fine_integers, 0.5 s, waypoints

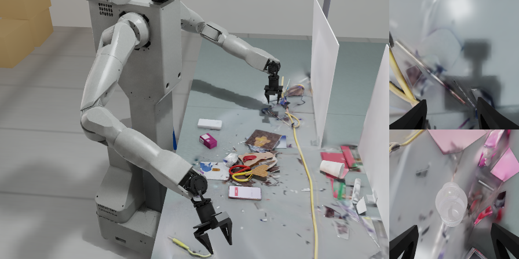R 687 -714 257, 62 -40 -67, -53 -85 1, 72. L 521 498 118, 12 -12 -99, -98 -15 -11, 49. Base. Head 0 57. Camera 986 -1529 1310, -36 74 -56, 90 43 0
68692,-71408,25728,25724,-7393,11391,7178,52074,49776,11779,23636,-20416,2656,4875,0,0,0,8,9928

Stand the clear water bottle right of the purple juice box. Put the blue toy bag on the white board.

70856,-73060,24950,25558,-7837,11481,7181,52292,57201,11247,24505,-19395,2788,4861,0,-2,5,0,9920
